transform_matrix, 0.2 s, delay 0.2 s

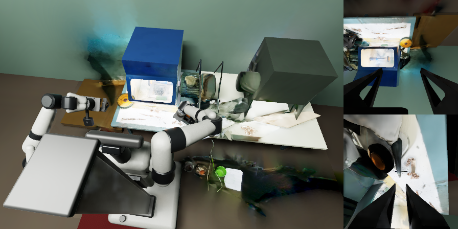R 441 -177 69, 29 14 -95, -84 51 -18, 23. L 278 245 386, 58 -5 -82, 3 100 -4, 89. Camera -180 -204 1112, 52 7 -85, 13 -99 0
right matrix: -0.453 -0.843 0.289 0.441 -0.852 0.505 0.139 -0.177 -0.263 -0.183 -0.947 0.069; gripper: 0.023
left matrix: -0.817 0.028 0.576 0.278 0.001 0.999 -0.047 0.245 -0.576 -0.038 -0.816 0.386; gripper: 0.089

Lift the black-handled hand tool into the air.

right matrix: -0.456 -0.842 0.288 0.444 -0.850 0.508 0.138 -0.177 -0.263 -0.182 -0.948 0.064
